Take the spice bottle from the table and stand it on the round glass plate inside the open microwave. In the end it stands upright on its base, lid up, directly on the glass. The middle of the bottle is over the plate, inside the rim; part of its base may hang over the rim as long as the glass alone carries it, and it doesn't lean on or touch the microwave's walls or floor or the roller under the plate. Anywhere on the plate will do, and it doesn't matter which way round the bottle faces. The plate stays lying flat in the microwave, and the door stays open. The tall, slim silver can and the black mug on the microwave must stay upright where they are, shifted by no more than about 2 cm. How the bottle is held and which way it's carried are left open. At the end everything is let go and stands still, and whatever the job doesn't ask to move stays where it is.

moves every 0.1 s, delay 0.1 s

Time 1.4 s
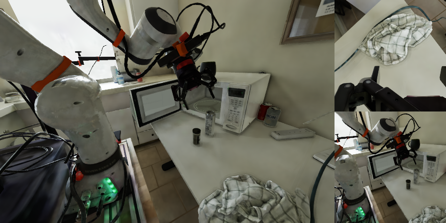C524 R525543339531580449410543512089e410443314

R491520526486476495500
R491521526486477495500
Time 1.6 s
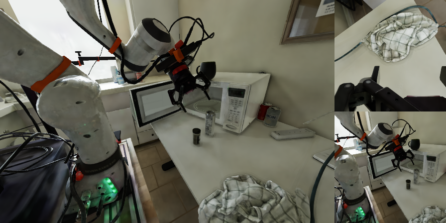C524 R523547343541574447411544494089e410443315

R492522527486477496500
R492523528486477496500
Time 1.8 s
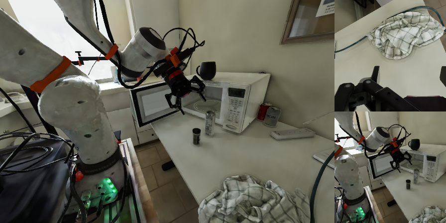C524 R522549346546571446412545484089e410443316

R493524529486477496500
R493525529486477496500
